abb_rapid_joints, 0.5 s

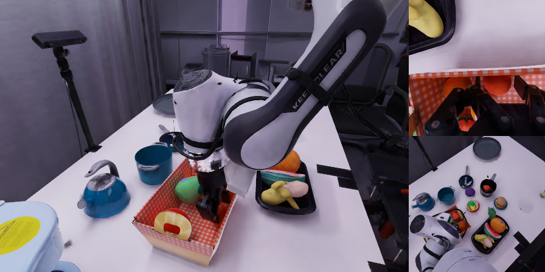R joints 13 42 -2 -103 -7 136 27, 595 95 42, -14 -14 -98, 17 97 -16, 59. Camera 505 507 494, 26 -83 -50, -95 -30 -1
MoveAbsJ [13.0,41.8,-2.4,-103.1,-7.0,136.2,27.1], vmax, fine, tool0;
g_MoveTo 59.1;

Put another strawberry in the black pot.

MoveAbsJ [12.7,43.9,-2.4,-102.4,-6.9,138.9,27.0], vmax, fine, tool0;
g_MoveTo 58.7;
